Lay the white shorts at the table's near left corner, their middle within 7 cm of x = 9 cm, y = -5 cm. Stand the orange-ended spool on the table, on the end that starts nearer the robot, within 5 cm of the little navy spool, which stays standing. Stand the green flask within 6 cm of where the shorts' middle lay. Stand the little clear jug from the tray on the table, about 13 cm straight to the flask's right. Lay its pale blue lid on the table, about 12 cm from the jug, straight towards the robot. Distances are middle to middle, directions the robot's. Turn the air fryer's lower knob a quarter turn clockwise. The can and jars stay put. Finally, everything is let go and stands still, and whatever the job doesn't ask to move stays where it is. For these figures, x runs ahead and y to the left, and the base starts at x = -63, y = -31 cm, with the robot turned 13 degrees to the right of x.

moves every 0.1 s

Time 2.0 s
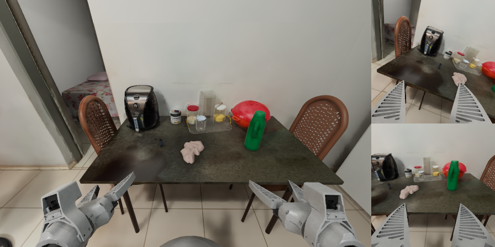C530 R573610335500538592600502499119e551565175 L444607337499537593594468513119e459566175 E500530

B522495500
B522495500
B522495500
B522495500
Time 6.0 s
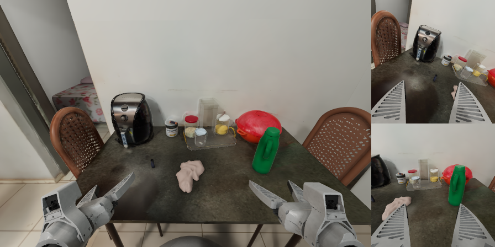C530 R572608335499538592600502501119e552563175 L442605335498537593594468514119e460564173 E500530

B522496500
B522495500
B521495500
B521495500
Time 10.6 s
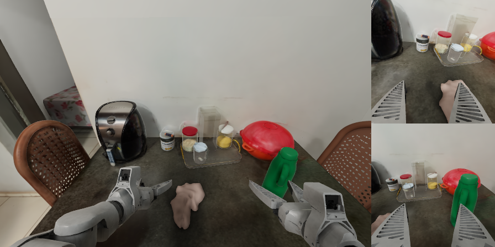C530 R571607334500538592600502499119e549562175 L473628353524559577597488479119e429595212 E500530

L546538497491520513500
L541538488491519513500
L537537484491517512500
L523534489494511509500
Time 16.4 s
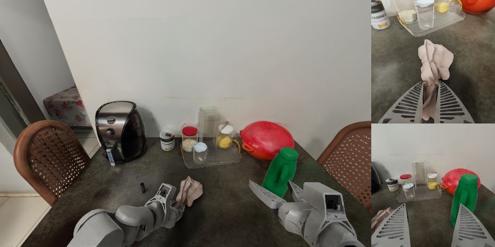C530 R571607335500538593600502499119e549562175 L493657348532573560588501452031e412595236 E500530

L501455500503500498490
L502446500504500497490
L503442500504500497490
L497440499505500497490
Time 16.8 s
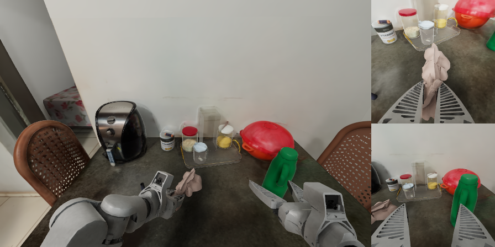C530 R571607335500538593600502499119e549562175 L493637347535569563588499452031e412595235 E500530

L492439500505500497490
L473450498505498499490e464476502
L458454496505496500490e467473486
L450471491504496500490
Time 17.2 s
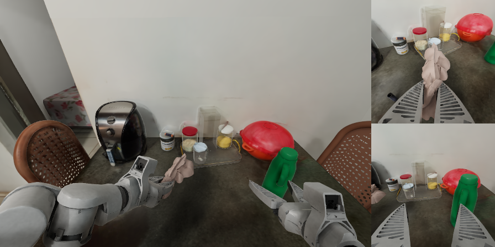C530 R571607335500538593600502499119e549562175 L480617347534564569590500456031e402586232 E500530

L450489486501496500490
L450501482499497500490
L449504482499496499490e479437442
L448506481499496499490e488438442
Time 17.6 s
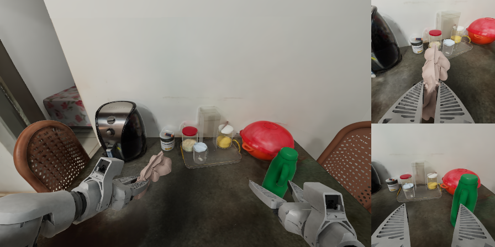C530 R571607335500538593600502499119e549562175 L458614343529562573592501462031e393567211 E500530

L446508480499496500490
L445507480499496499490
L444506481500495498490
L442505483500495499490
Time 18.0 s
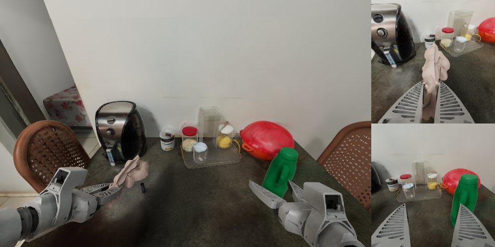C530 R571607335500538593600502499119e549562175 L435615337525562575595501467031e396551193 E500530

L440503484500495499490
L440502486500495499490
L440501486501495499490
L440503487501495500490
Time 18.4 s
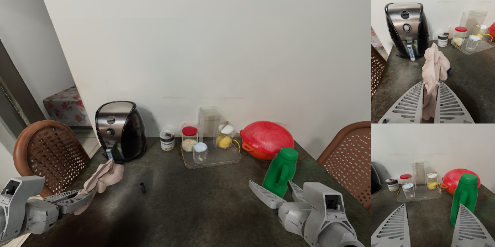C530 R571607335500538593600502499119e549562175 L411616332521561577597500474031e401544185 E500530

L440506486501494500490
L448515486501495500490
L456523486501496500490
L470538486
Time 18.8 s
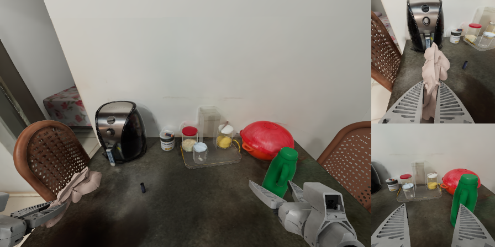C530 R571607335500538593600502499119e549562175 L392624326516561578598500480031e403545184 E500530

L478548487
L487550488e505525506
L493547491e506526507
L497537494
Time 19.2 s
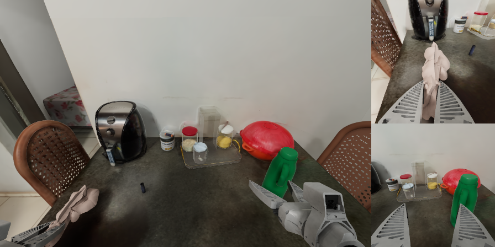C530 R571607335500538593600502499119e549562175 L387645321515561578598500480031e404553186 E500530

L497529496
L498520498
L499514500
L500510501
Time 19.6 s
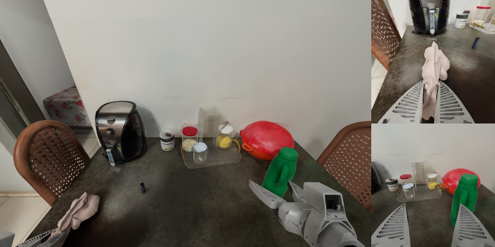C530 R571607335500538593600502499119e549562175 L386654320515560578598500481031e404557188 E500530

L502509501
L502504502
L502500502
L502499501
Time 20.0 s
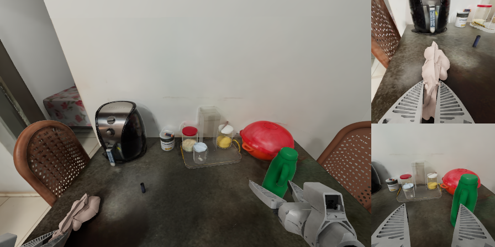C530 R571607335500538593600502499119e549562175 L386656320515560578598500481031e404559189 E500530

L502499501
L502499501
hold
hold
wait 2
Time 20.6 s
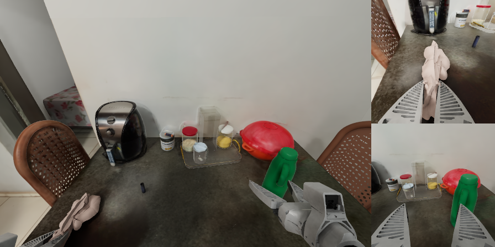C530 R571607335500538593600502499119e549562175 L386655320515560579598500480031e404559189 E500530

L500500500500500500540
L500500500500500500540
L500500500500500500540
L500500500500500500540
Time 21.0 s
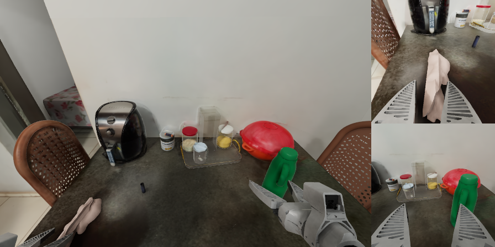C530 R571607335500538593600502499119e549562175 L386655320515560579598500480077e404559189 E500530

L500500500500500500540
L500500500500500500536
L500500500500500500519
L500500500500500500508
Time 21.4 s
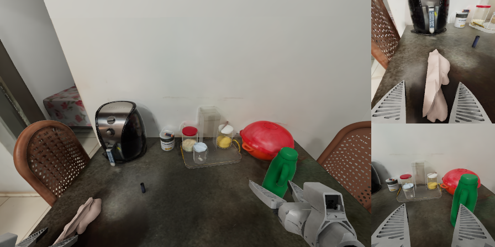C530 R571607335500538593600502499119e549562175 L386655320516560579598500480118e404559189 E500530

hold
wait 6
L500493499
L499485498
L498469495
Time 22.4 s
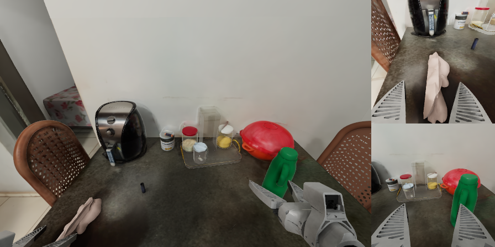C530 R571607335500538593600502499119e549562175 L386650320515559579598501480119e405556187 E500530

L499457492
L502453499500499498500
L504454507500499497500
L506463529502496495500
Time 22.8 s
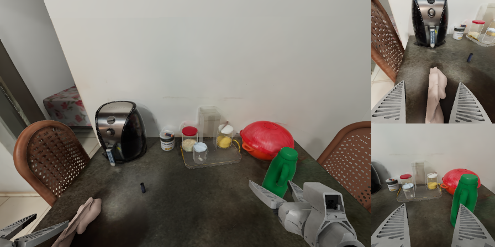C530 R571607335500538593600502499119e549562175 L386632322516558580598498482119e405549184 E500530

L508471547504494492500
L510475559505493491500
L510476563505494492500
L512477564505494492500
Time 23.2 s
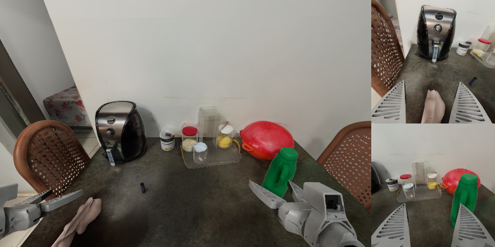C530 R571607335500538593600502499119e549562175 L390623344514551585599487491119e400558193 E500530

L510476565505494492500
L510476564505493492500
L508475564506493492500e495537547
L509475564506494492500
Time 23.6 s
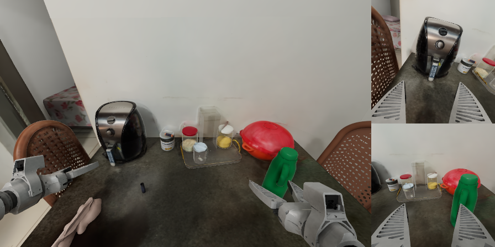C530 R571607335500538593600502499119e549562175 L394615368512544589597476499119e397572210 E500530

L508474565506493491500
L507474563506493492500
L507474561506494492500
L505477551505495493500
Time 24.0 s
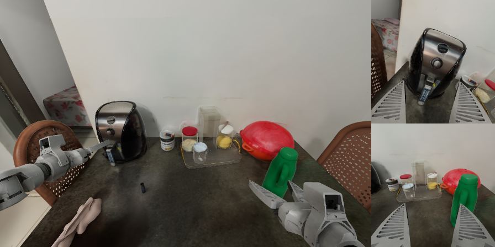C530 R571607335500538593600502499119e549562175 L398607392508537593594465505119e398582229 E500530

L504480542504495494500
L503487528502497496500
L502492518501498497500
L500497508
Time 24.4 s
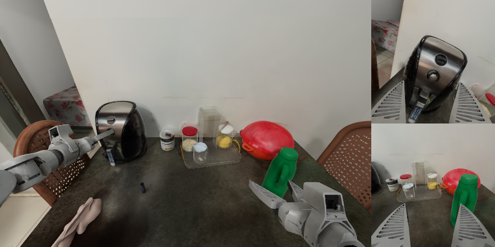C530 R571607335500538593600502499119e549562175 L399602402506533594591460508119e399585239 E500530

L501500502
L501502500
L501502500
L501502499
L501503499
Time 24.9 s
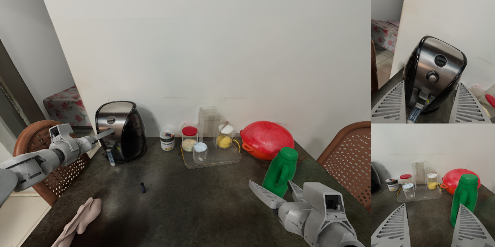C530 R571607335500538593600502499119e549562175 L399602403506533594591460508119e399585239 E500530

L500502499
hold
L500505510500500500460
L500508518500500500460
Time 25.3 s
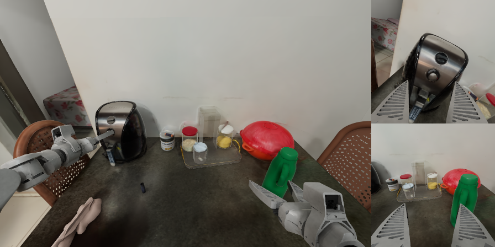C530 R571607335500538593600502499119e549562175 L400605404506534594591459509088e399586241 E500530

L498504521501500501460
L497500518501500501473
L498499513501500501482
L498498511
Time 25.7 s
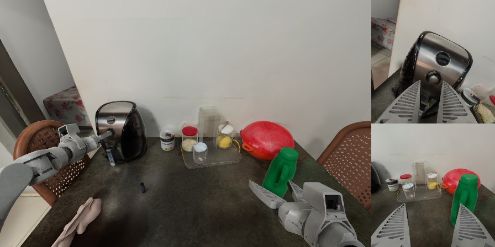C530 R571607335500538593600502499119e549562175 L400607410506534594591460509047e399585246 E500530

L499499509
L499499509
L499498508
L498498507
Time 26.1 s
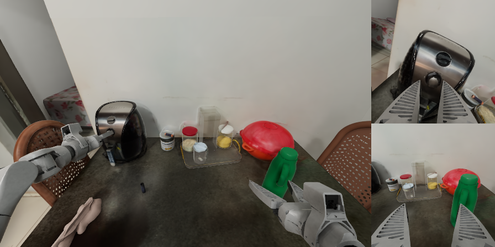C530 R571607335500538593600502499119e549562175 L400608413506534594591460509047e399585249 E500530

L499498507
L499499507
L499498506
L498497503
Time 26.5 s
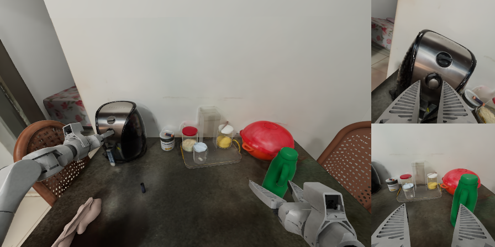C530 R571607335500538593600502499119e549562175 L400608415506534594591460509047e399585251 E500530

L499497502
L499497501
L499497501
L499497501
L499498501
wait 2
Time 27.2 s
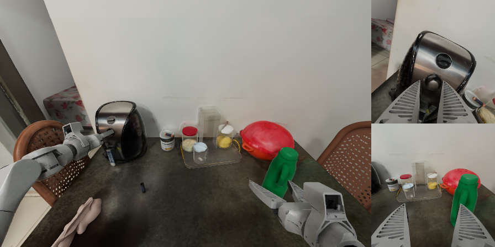C530 R571607335500538593600502499119e549562175 L399608415506534594591460508047e399585251 E500530

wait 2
L500500500500500500492
L500500500500500500492
L500500500500500500484
L500500500500500500484
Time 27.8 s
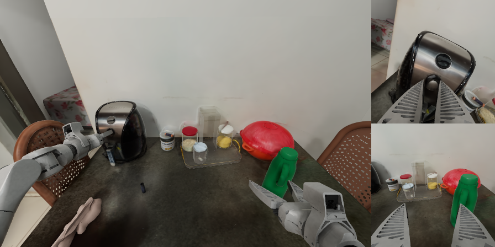C530 R571607335500538593600502499119e549562175 L400607415507533594591460508030e399585251 E500530

L500500500500500500484
L497501500500499500484
L497501500500499500492
L497501500500499500492
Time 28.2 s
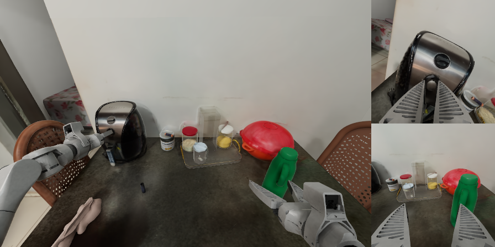C530 R571607335500538593600502499119e549562175 L400607415507533594591460507026e399585251 E500530

L497501500500499500492
L497501500
L497501500
L497501500
L497501500
L497501500
L497501500
L497501500
L497501500500503510490
L497501500501506521490
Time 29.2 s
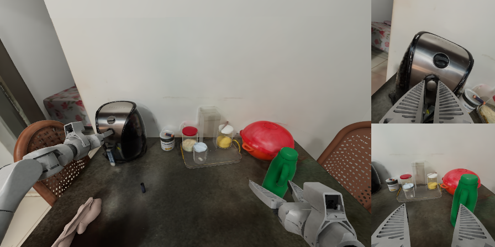C530 R571607335500538593600502499119e549562175 L400607415507533594595468504026e397583251 E500530

L497501499502510532490
L497501499502512538490
L497501499502514543490
L496501499502515546490
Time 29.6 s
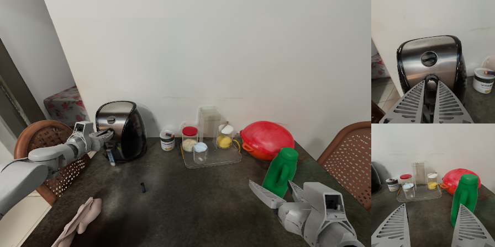C530 R571607335500538593600502499119e549562175 L401608416506533594597522486026e388572251 E500530

L496501498502516546490
L496501498502515545490
L496501499502514541490
L497500500502513537490
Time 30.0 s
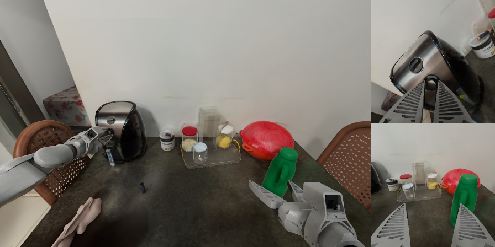C530 R571607335500538593600502499119e549562175 L400608415506532594562573471026e382558253 E500530

L497500500501509528490
L497500500501507522490e497487504
L497500500500503512490e499496501
L497501500500501503490
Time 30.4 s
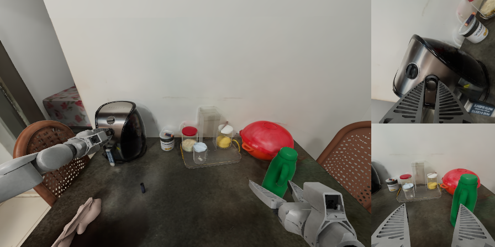C530 R571607335500538593600502499119e549562175 L400609415506532594539586468026e380553255 E500530

L497501500
L497501500
L498501500
L498500500
L498500500
L498501500
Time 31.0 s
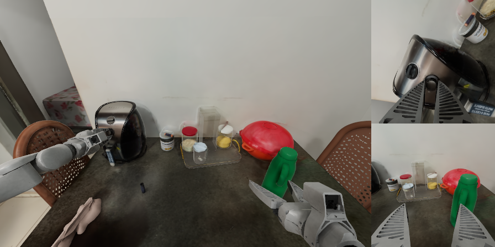C530 R571607335500538593600502499119e549562175 L400609415506532594539586468026e380553255 E500530

L498501500500499500537
L498500500500499500537
L499500500500500500526
L502500500500500500505
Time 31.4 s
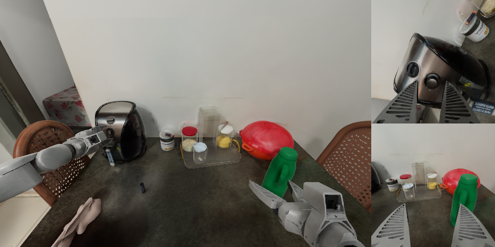C530 R571607335500538593600502499119e549562175 L399609415505532594539587468061e380553255 E500530

hold
hold
hold
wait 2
L500498493
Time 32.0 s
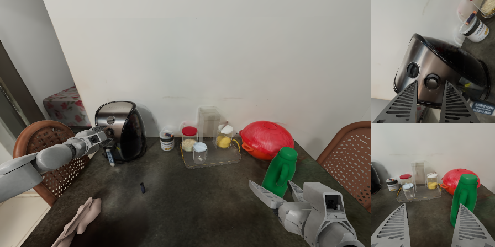C530 R571607335500538593600502499119e549562175 L399608415505532595539587469061e380552254 E500530

L499496486
L500495472
L502496460
L516506462495500494500e500502466
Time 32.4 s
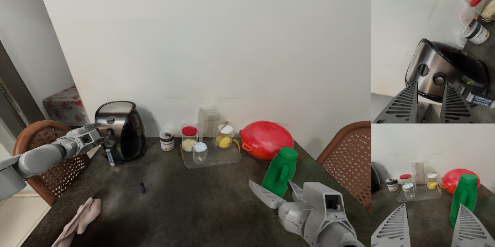C530 R571607335500538593600502499119e549562175 L399601405505531595539587470061e379549245 E500530

L528515469492499488500e503510476
L543509481491498482500
L554505488490497478500
L560505499490497477500
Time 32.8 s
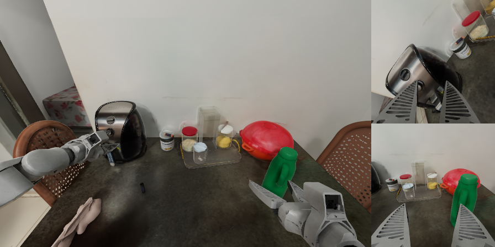C530 R571607335500538593600502499119e549562175 L417606397511542590561569461061e380555242 E500530

L560504508491497477500
L555503523492496478500
L552504534493496479500
L546504544494496481500
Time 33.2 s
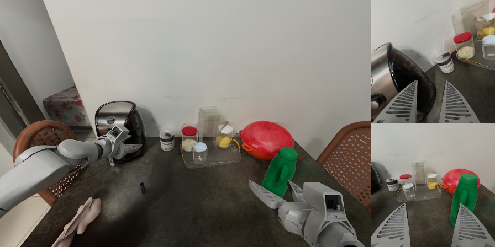C530 R571607335500538593600502499119e549562175 L440614404521550584580541456061e386566257 E500530

L542505549495497482500
L539507553496497483500
L539511553495497484500e536523552
L540512551495498485500
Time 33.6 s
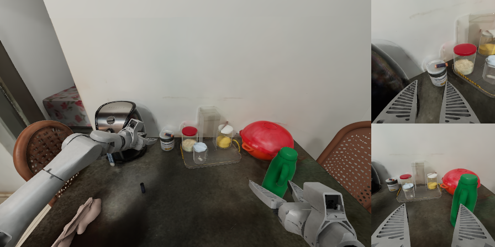C530 R571607335500538593600502499119e549562175 L455621423528552581588519457061e398575276 E500530

L539513550495498485500
L532509543497498487500
L528506535498499489500
L520504523498500493500
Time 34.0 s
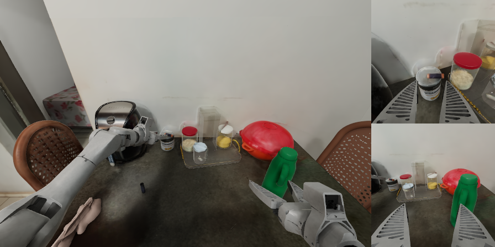C530 R571607335500538593600502499119e549562175 L466626437534551579591503459061e409577290 E500530

L513501515499500496500
L507498508
L504499503
L502499501
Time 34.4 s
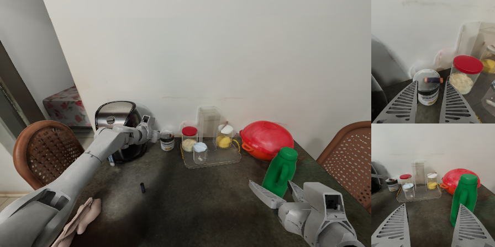C530 R571607335500538593600502499119e549562175 L468626440535551579591500459061e411576293 E500530

hold
hold
hold
hold
L505507508500500500525
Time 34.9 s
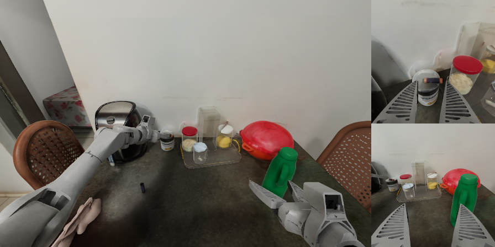C530 R571607335500538593600502499119e549562175 L469627441535551579591501459066e412576294 E500530

L508512514500501500525
L509511516500501499514
L506506515
L506504511
